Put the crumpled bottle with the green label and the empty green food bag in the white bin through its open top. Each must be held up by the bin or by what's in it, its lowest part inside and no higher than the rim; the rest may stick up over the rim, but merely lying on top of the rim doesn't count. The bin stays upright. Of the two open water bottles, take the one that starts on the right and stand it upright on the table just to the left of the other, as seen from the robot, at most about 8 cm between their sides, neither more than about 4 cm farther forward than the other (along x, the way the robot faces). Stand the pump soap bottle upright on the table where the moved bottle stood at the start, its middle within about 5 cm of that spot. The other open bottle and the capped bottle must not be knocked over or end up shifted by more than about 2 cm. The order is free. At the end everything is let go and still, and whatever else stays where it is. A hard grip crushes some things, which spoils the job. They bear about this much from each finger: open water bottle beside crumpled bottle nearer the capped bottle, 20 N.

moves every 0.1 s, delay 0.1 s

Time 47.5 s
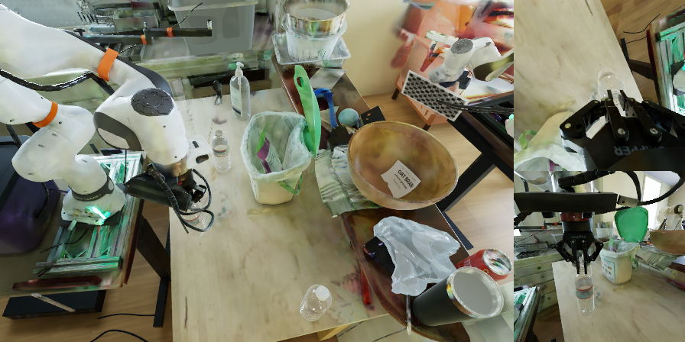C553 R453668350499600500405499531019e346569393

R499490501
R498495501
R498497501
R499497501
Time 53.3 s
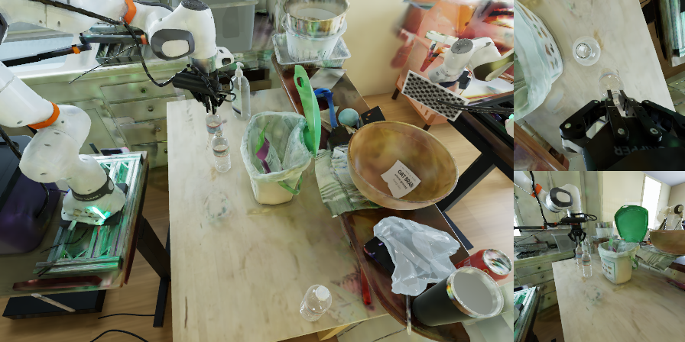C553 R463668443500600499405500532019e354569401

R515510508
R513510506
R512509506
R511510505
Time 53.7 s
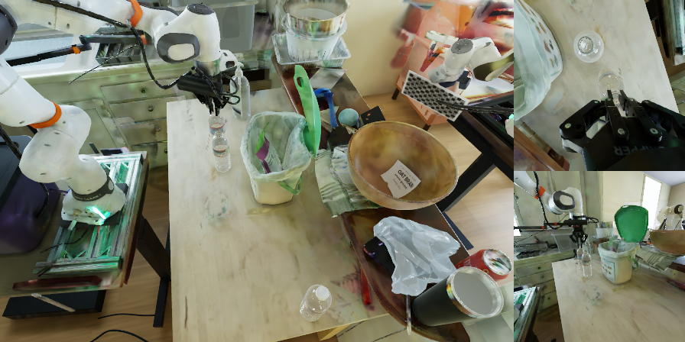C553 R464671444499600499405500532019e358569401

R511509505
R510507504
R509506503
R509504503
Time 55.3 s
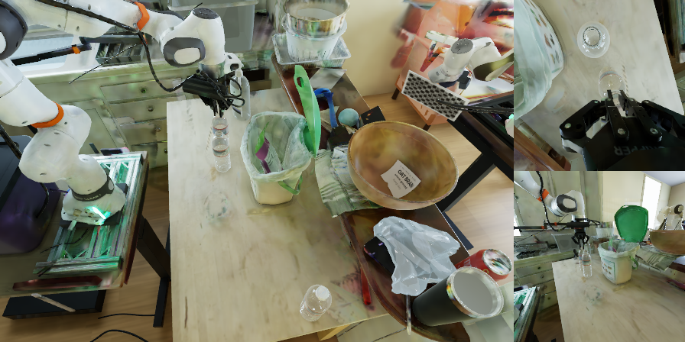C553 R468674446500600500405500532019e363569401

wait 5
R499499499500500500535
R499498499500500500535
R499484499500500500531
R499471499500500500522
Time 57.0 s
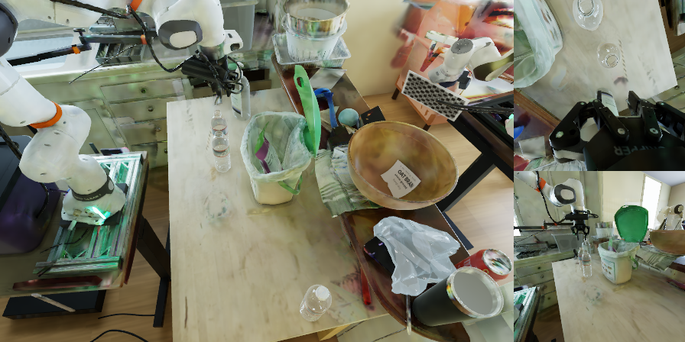C553 R472659458505598518408498538054e360569401

R514497536519502495500
R516497539521503495500
R513499530517502496500
R512500528517502495500
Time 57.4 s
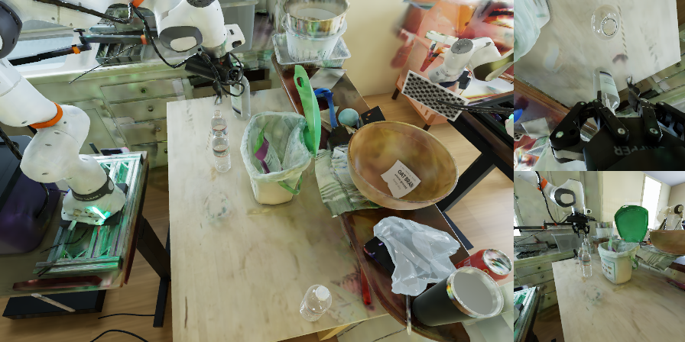C553 R475656470510593535409494541054e361569401

R512500526518502495500
R511501522516502495500
R510502518516503495500
R510502515515503494500
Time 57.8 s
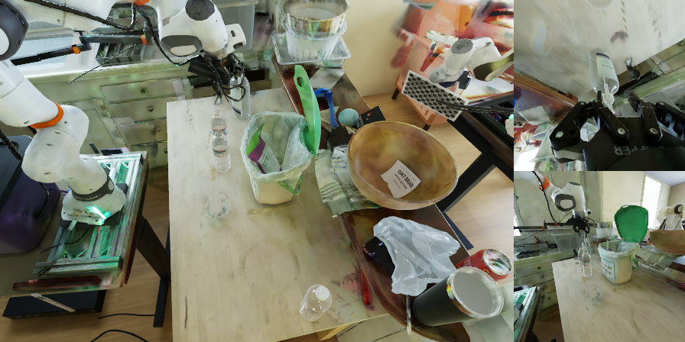C553 R478654479514586550410489543054e363569400

R509502513514503494500
R507503508511502495500
R506503505507501496500
R506503504503501497500
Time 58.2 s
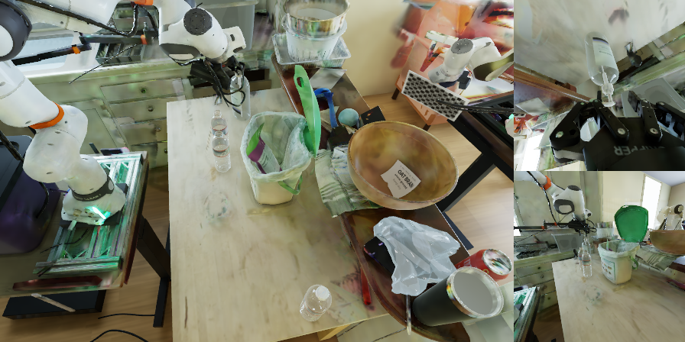C553 R480653484517578560411486544054e364569400

R507503504502500497500
R507503506501500497500
R508502507
R509502506
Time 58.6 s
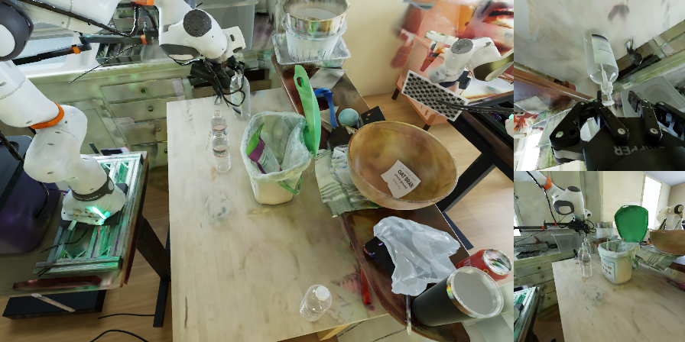C553 R480653486518577561411486544054e364569400

R508502504
R508503502
R507503501
R507503500
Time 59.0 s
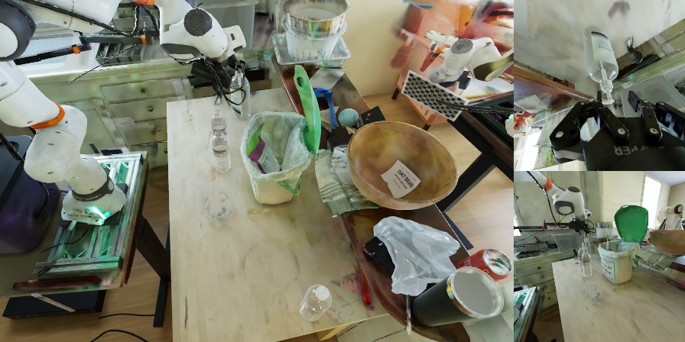C553 R480653487518577561411487543054e365569401

R507503500
R506502500
R504502500
R503500499
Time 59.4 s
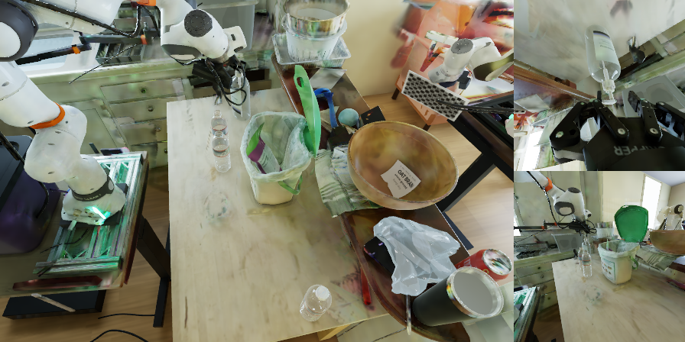C553 R481654487520577561411487544054e366569401

hold
hold
hold
hold
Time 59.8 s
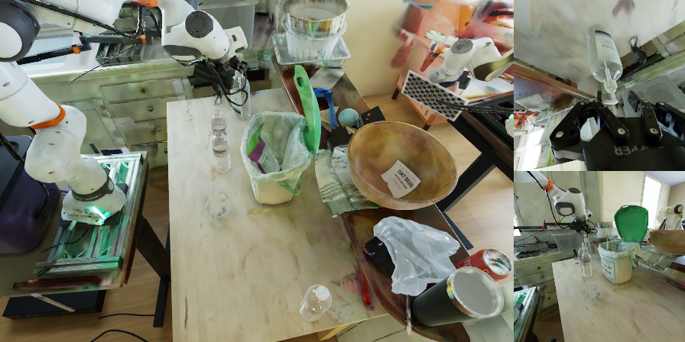C553 R482654487520576561411488544054e367569401

R498500501
hold
hold
hold
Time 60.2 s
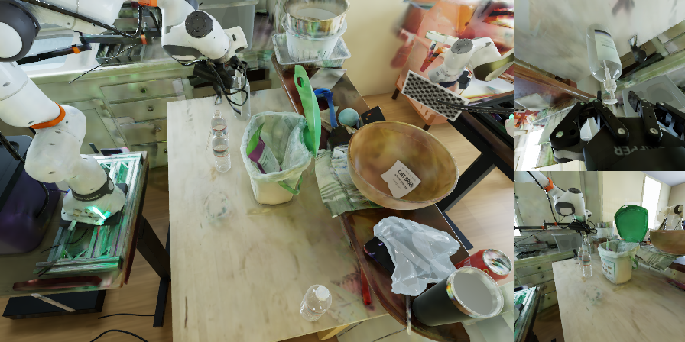C553 R482654487520576562411488544054e367570401

hold
R502509506
R504515512
R506520516
R507520516
R507517516
R507513514
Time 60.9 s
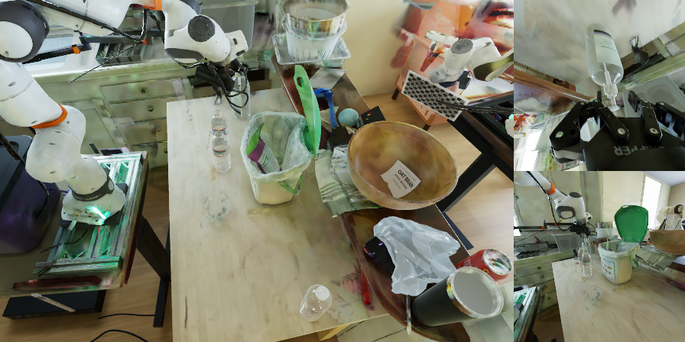C553 R483659490520577561411488544054e371570401

R506510513
R506508512
R505507511
R505507511
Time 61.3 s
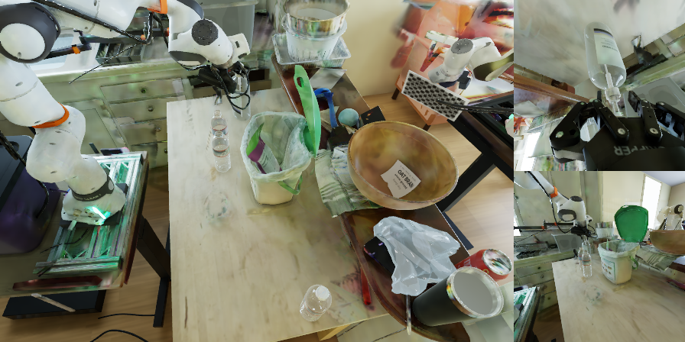C553 R484662493519577561411488544054e375571402

R505507511
R504505509
R503503507
R503501505
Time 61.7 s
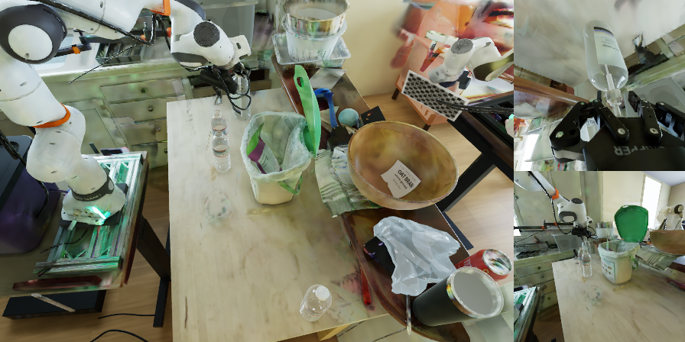C553 R484665494519577561411487544054e377571403

R502499505
R502499504
R501500502
hold
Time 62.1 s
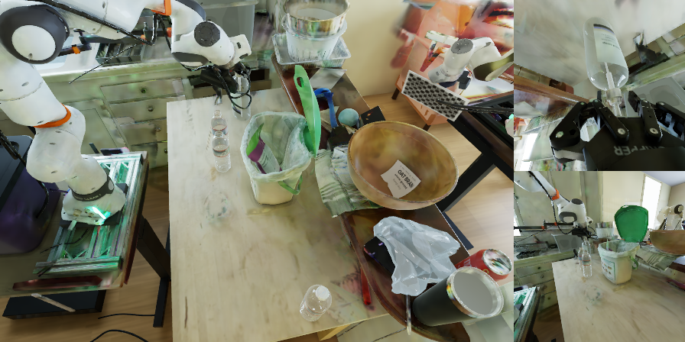C553 R485664496520576562411488544054e378572403

hold
R501500498
hold
hold
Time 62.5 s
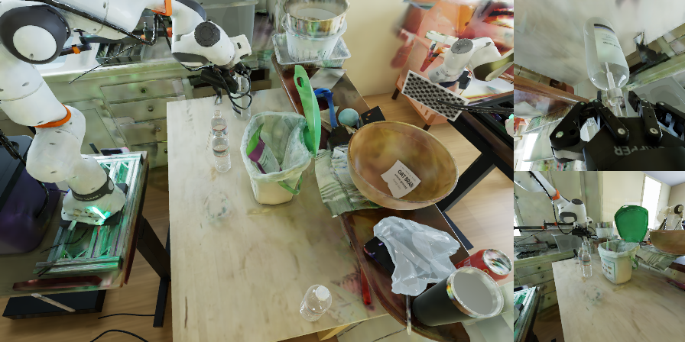C553 R485665496520576562411488544054e378572403

hold
hold
R499500500500500501460
R499500500500500501460
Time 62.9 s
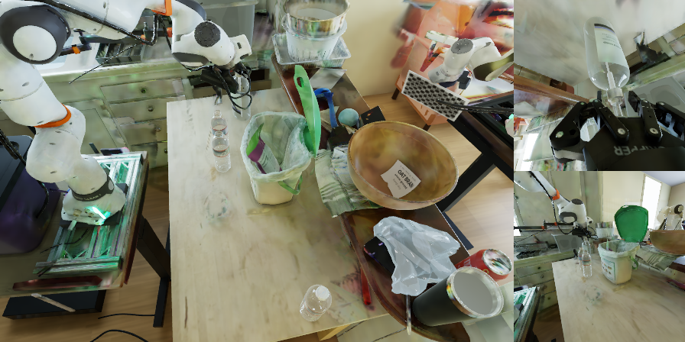C553 R485665496520576562411488544052e378572403

R499500500500500501460
R499500500500500501460
R499500500500500501467
R498501500500500501468
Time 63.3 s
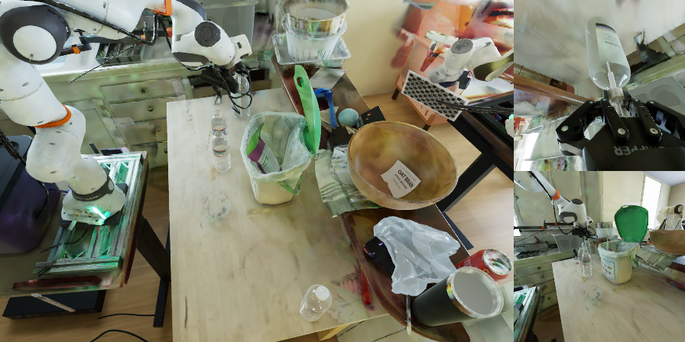C553 R485664496520576562411488544032e378572403

R498501500500500501468
R499501500
R499501500
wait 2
R497492497
R495484496
R485475489
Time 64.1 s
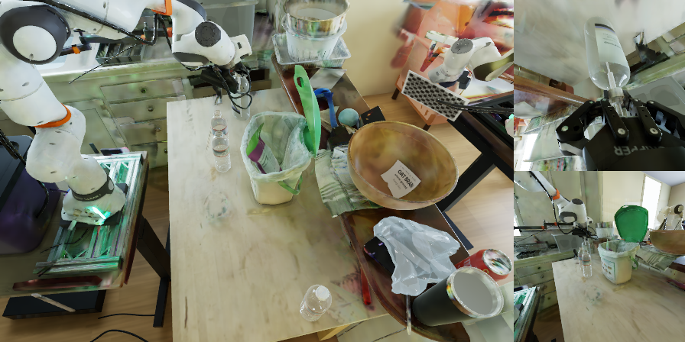C553 R485664496519576562411487544032e378572403

R476467482
R474468481499502498490
R475475480499503498490
R478483482499503498490
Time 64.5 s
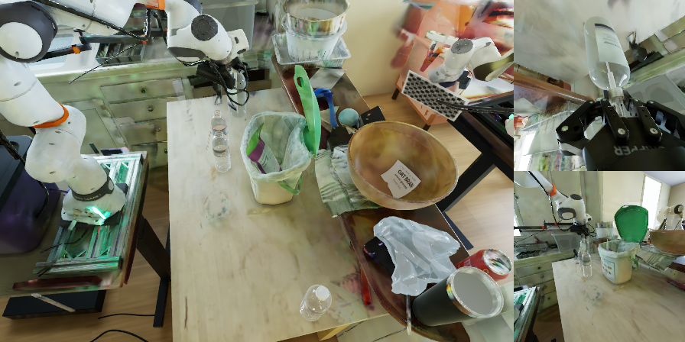C553 R481658494518576562411486543032e372570402

R482489484
R485491485
R487491486
R489490487
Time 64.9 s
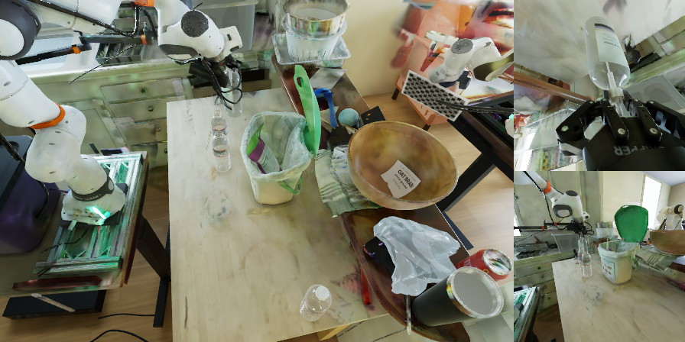C553 R477656492519577562411487544031e366569401

R491490489
R493491491
R494492493
R495493493
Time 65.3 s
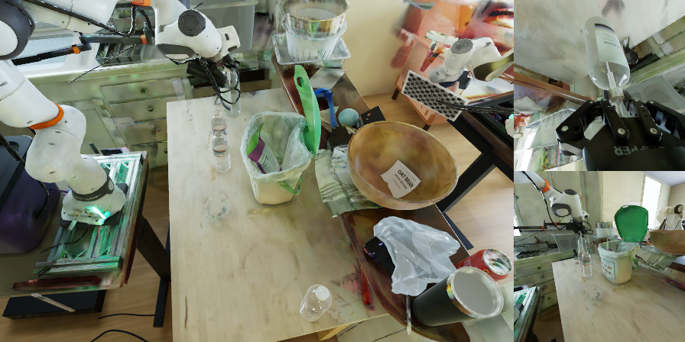C553 R476655491519577561411487544031e363569401

R495494493
R495494494
R495494494
R496495497
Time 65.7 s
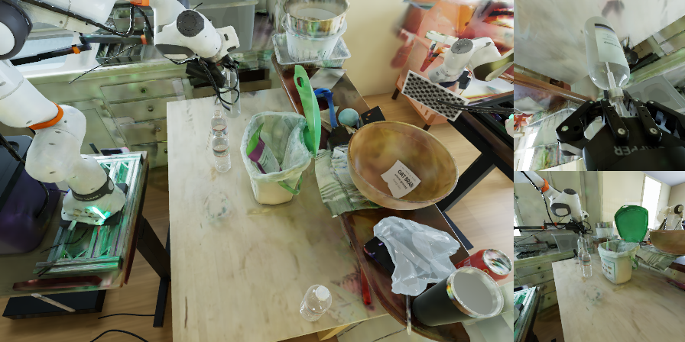C553 R475655490520576561411487545031e362569401

R497497499
hold
hold
R501502501
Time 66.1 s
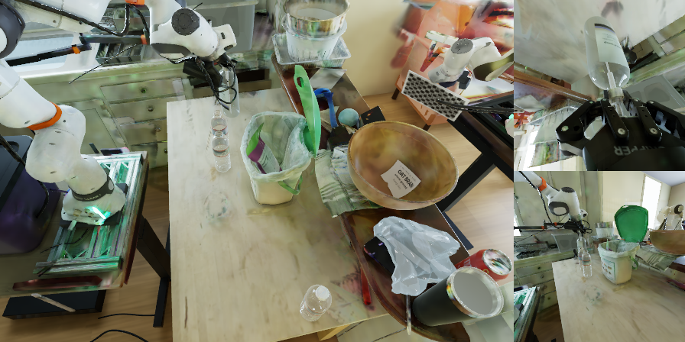C553 R474653489521576561412488545031e360569400

R502502501
R502501501
R502501502
R502501502
R502501502
R502501502
R502501502
R502500501
R502500501
R502499501
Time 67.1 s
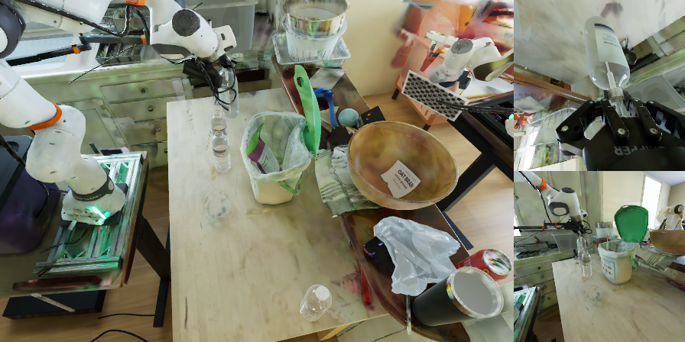C553 R474654489520576561412487545031e360569400

R502498501
R502498501
R490497494
R477496486500502500490
R464496478
R453496470499502499490
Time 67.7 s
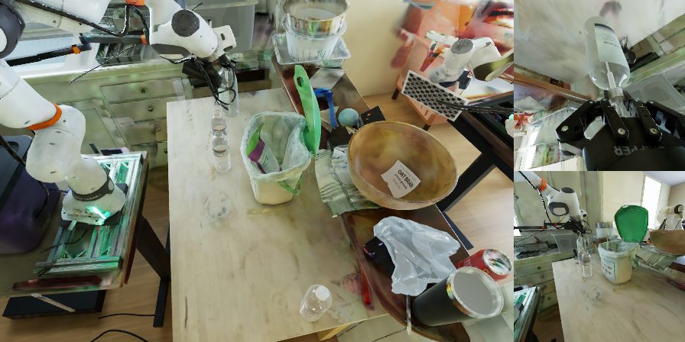C553 R473653488520576562412486546031e358569400

R446495464499502499490
R455496469
R457498466498502498490
R457500463498502499490
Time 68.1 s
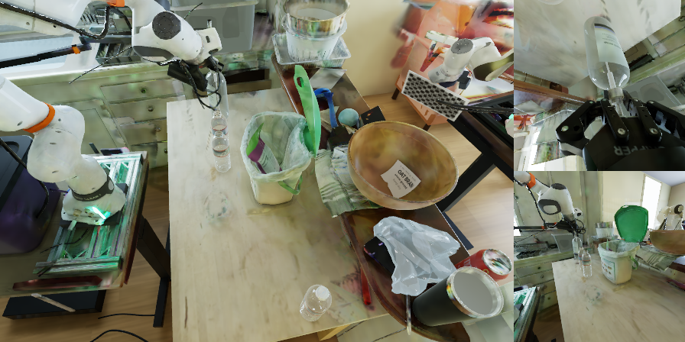C553 R463652483522576562413486547031e345570397

R455502459499503499490
R464502466
R466501462499503499490
R467502458499503500490
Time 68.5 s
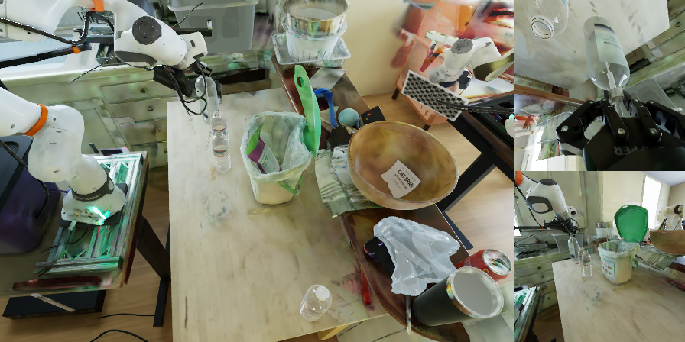C553 R454652475523576561414487549031e332573394

R466502452499503500490
R472503461
R475503457498503499490
R477504454498503499490
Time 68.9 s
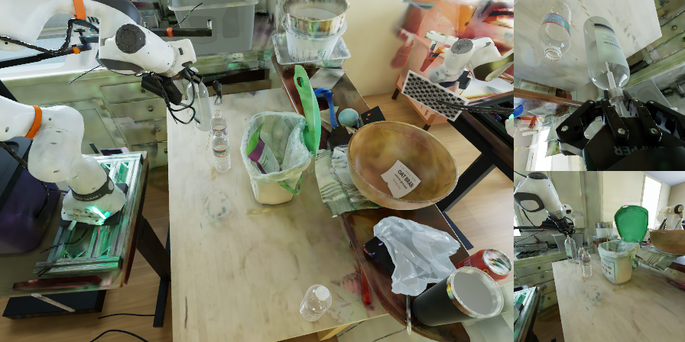C553 R448651465524575561415486551031e321578390

R479504447498503500490
R483505456498503500490
R487504454497503500490
R489505452497502500490
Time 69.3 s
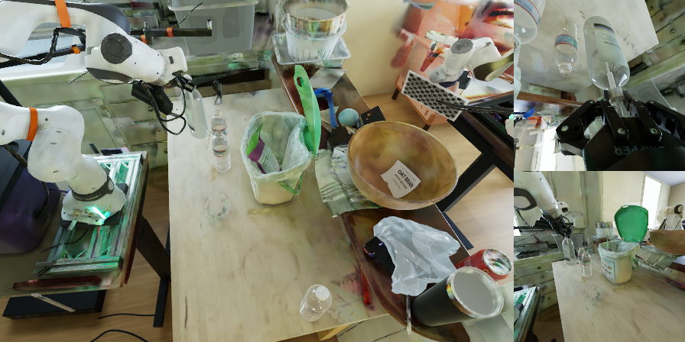C553 R444651454526575561416486552031e313583388

R492505445497502500490
R493505456498502499490
R494506456
R495506454497500499490
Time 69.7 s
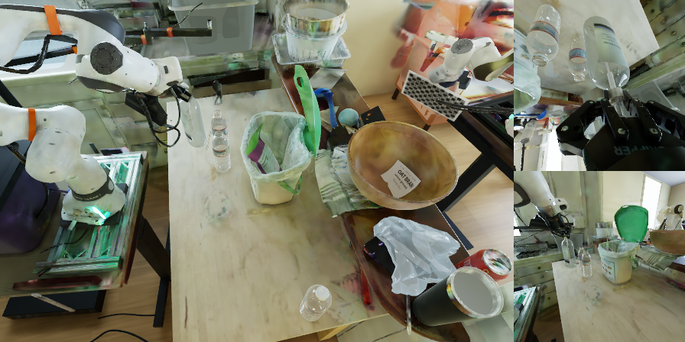C553 R444650442527575561418485555031e308586388

R497506448497500499490
R497506458497500499490
R497506458
R497506457497500499490
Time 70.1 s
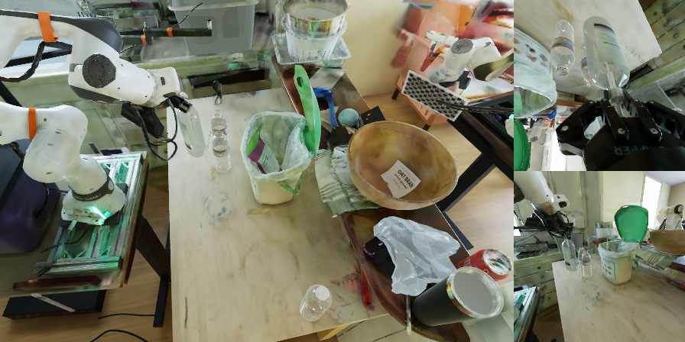C553 R445650430529575560419486557031e307587389

R498505451
R498504461
R498503460498500500490
R500503458
